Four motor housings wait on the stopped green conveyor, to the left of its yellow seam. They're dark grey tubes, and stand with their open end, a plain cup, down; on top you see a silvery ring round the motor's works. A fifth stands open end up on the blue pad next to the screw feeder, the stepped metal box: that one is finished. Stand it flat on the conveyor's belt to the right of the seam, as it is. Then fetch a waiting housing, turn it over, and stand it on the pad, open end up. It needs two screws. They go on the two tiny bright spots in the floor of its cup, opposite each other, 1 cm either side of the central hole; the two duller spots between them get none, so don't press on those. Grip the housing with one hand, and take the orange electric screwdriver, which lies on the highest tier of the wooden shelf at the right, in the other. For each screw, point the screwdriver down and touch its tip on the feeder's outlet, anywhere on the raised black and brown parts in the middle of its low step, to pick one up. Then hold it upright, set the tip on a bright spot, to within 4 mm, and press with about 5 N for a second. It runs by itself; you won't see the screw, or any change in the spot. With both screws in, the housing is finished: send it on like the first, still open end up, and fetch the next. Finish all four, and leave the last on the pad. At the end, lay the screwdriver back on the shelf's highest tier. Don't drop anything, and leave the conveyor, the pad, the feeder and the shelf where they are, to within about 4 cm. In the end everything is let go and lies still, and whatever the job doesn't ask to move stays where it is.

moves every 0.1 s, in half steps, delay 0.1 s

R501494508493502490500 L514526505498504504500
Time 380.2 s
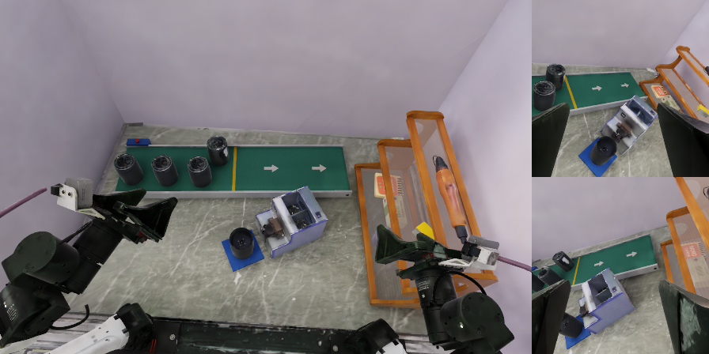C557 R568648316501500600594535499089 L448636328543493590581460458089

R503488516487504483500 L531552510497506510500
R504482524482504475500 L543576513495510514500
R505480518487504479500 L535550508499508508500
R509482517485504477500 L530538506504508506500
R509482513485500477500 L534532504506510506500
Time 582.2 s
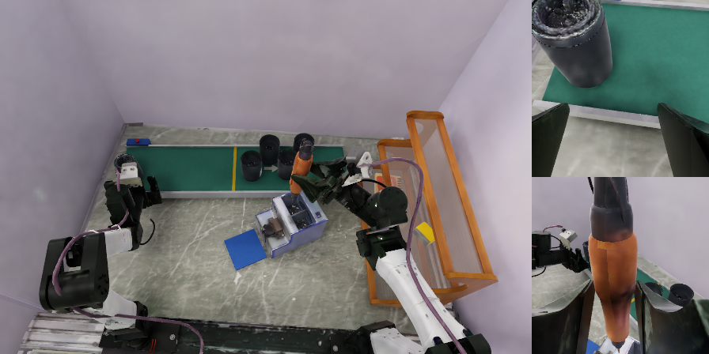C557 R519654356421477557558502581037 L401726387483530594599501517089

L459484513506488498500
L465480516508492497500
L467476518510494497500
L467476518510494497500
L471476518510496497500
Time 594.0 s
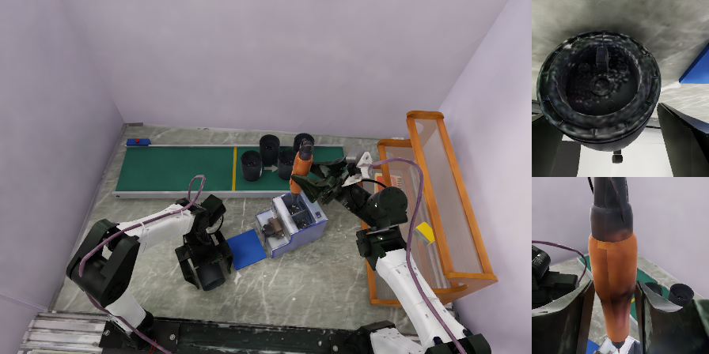C557 R519654356421477557558502581037 L464741318511597477589500545089

L492404506541500521500
L495372514550500523500
L489400519541542515500
L483444513527584512500
L474486508513622513500
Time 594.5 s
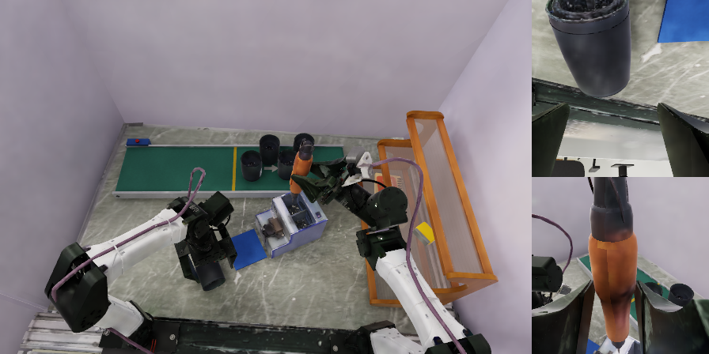C557 R519654356421477557558502581037 L467724319506600497593495537089

L474502504509648511500
L483498509508662505500
L487492515508668499500
L491490519508672499500
L491492521508672499500
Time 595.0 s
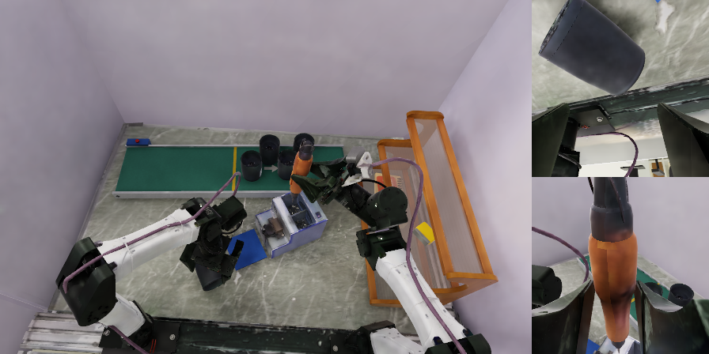C557 R519654356421477557558502581037 L464724316501600497590498457089

L493494520508674499500
L495492522508674497500
L495492522506672498500
L495492520506672498500
L493492516506672498500
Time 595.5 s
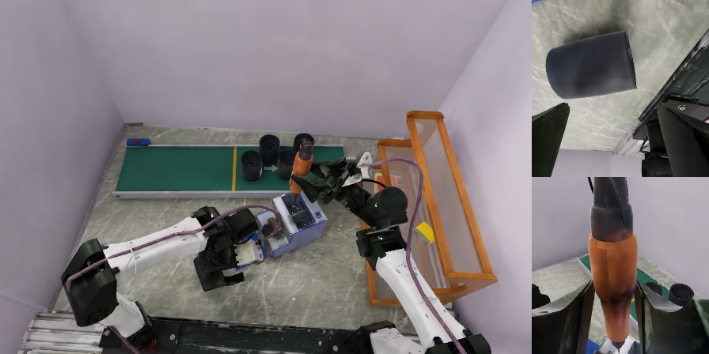C557 R519654356421477557558502581037 L464724317500600497515497401089

L493492514506674498500
L495492514506674498500
L497494514506676498500
L499494512506630500500
L499496510504586500500
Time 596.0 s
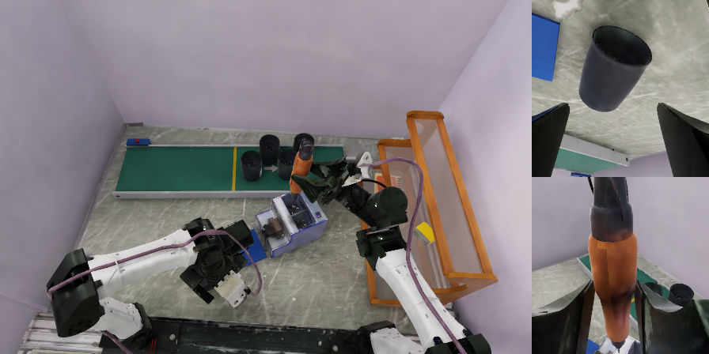C557 R519654356421477557558502581037 L462724318500600498428498431089

L503496508504548502500
L498498504504528502500
L496498502504518502500
L494498502504512502500
L496498502504508502500
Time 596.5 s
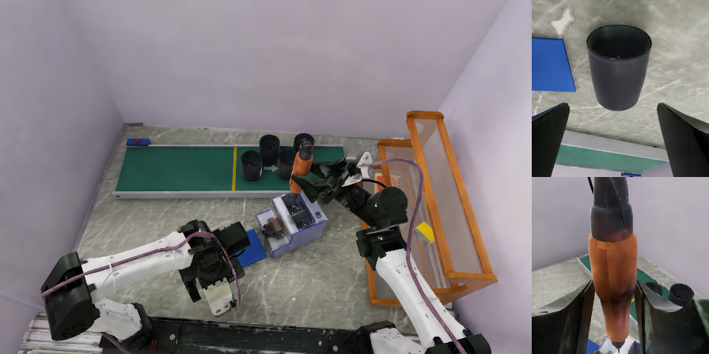C557 R519654356421477557558502581037 L463724319500600498412499452089

L496496502
hold
hold
hold
hold
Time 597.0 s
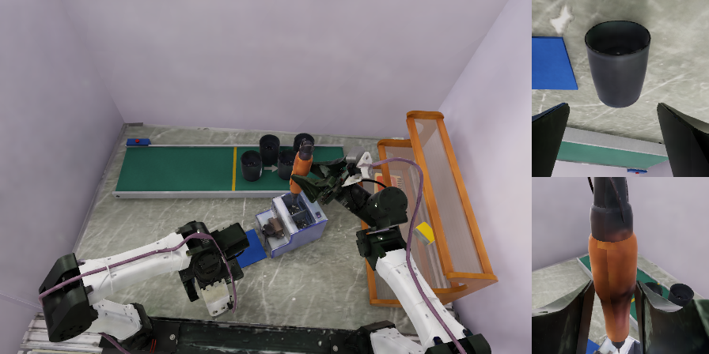C557 R519654356421477557558502581037 L462723319500600500410500455089

hold
L492522506510498507500
L485542517521498513500
L485560521527498514500
L494564526531496510500
L506560530524494502500
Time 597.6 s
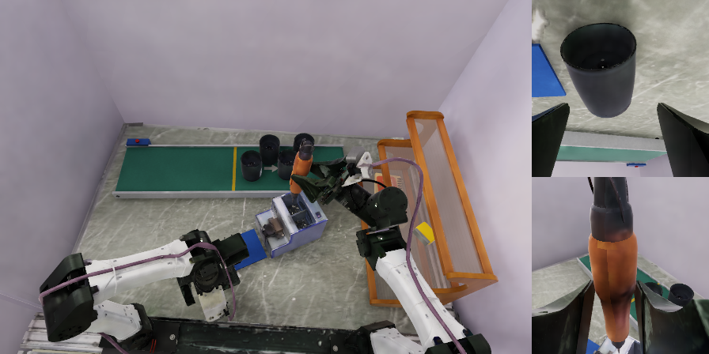C557 R519654356421477557558502581037 L458730319492599506410495458089

L512558525518492497500
L515548523512492493500
L513544517508492494500
L511530513506492496500
L509518513504494498500
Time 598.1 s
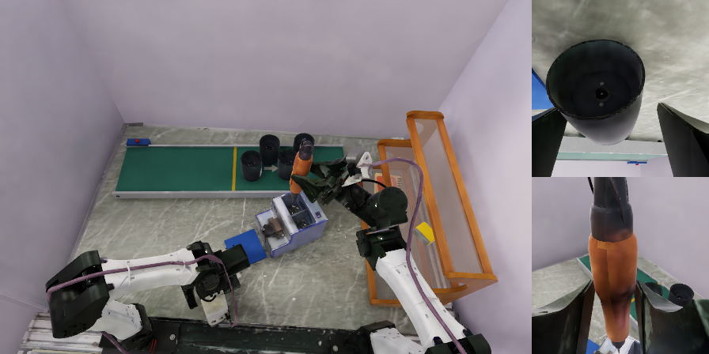C557 R519654356421477557558502581037 L458739321491599513410497458089

L509508513504494496500
L507506512504494498500
L507506510502494498500
L505506510502494498500
L503504508502494498466
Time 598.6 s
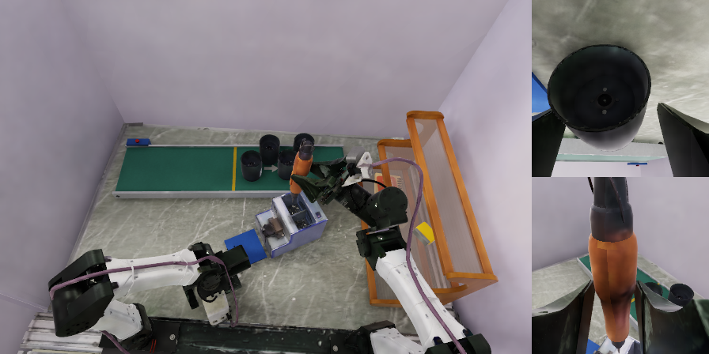C557 R519654356421477557558502581037 L459740321491599514410498457089

L504502506502496498466
L502500504502496498475
L498500502500498500487
L498500500500498502487
L498500500500500502487
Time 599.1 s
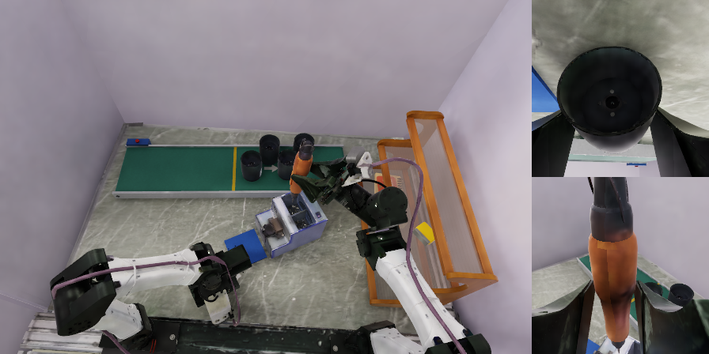C557 R519654356421477557558502581037 L460741322492599515410499456069

L500470502
L502440504
L502438504
L508430507499492488490
L506432506499484478490
L508434503496474466490
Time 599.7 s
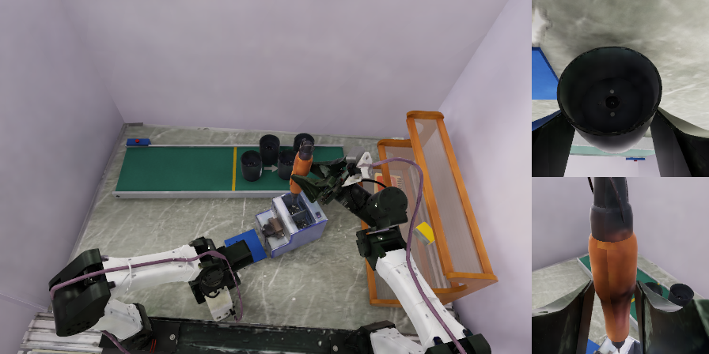C557 R519654356421477557558502581037 L460735323492599514411499454069

L516436503495470456490
L524442500495468452490
L528446500493468450490
L534448502493468448490
L538448506495468446490
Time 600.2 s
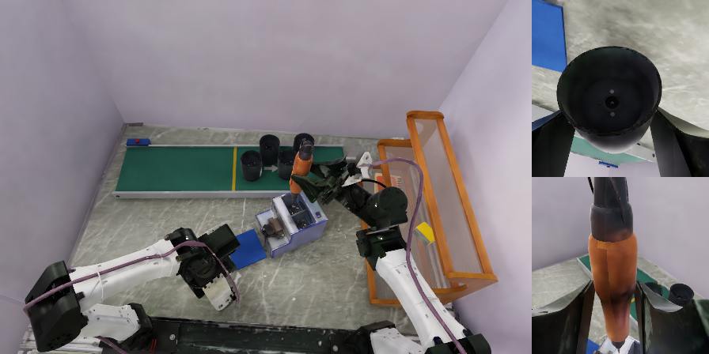C557 R519654356421477557558502581037 L459727324508599512424514436069

L547446511496468444490
L551446515498468442490
L553448517498468440490
L555448517500468440490
L557450516500468440490
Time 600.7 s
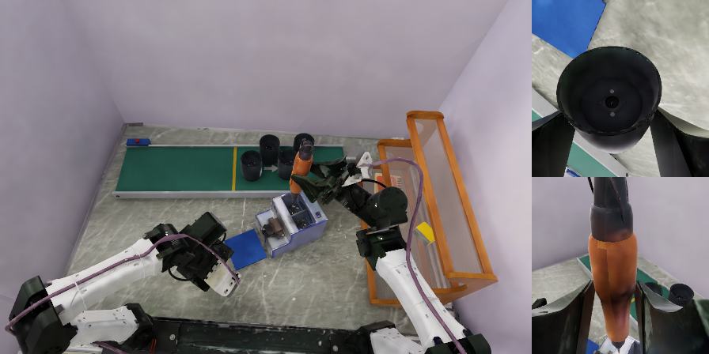C557 R519654356421477557558502581037 L462722326530594514447529420069

L557456516498470440490
L557460518498470440490
L558460522498468440490
L562458524500468438490
L564454526502470436490
